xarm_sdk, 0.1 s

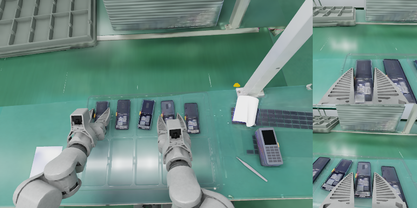R 620 86 46, 78 12 -61, 15 -99 0, 56. L 646 362 21, 75 6 -66, 8 -100 1, 54. Camera 383 89 732, 39 7 -92, 5 -100 -5
right.set_servo_cartesian([620.0, 86.4, 46.3, 179.8, -52.2, 8.8])
right.set_gripper_position(393)
left.set_servo_cartesian([646.4, 362.2, 20.8, 179.5, -49.0, 4.8])
left.set_gripper_position(385)

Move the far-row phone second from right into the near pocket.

right.set_servo_cartesian([643.1, 89.9, 32.4, 179.9, -51.6, 8.8])
right.set_gripper_position(199)
left.set_servo_cartesian([646.3, 362.2, 20.7, 179.6, -48.9, 4.8])
left.set_gripper_position(299)
